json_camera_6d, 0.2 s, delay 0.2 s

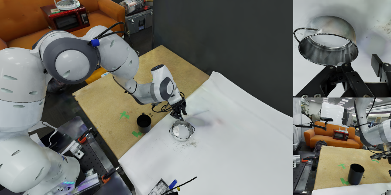R 213 110 849, 48 73 49, 54 -68 49, 41. Camera 848, 0 -58 -82
{"arm": {"position": [0.213, 0.110, 0.849], "rotation": [-0.695, -0.027, 0.718, 0.538, -0.683, 0.495], "gripper": 0.041}}

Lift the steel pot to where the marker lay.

{"arm": {"position": [0.221, 0.137, 0.868], "rotation": [-0.745, 0.049, 0.665, 0.421, -0.739, 0.527], "gripper": 0.042}}
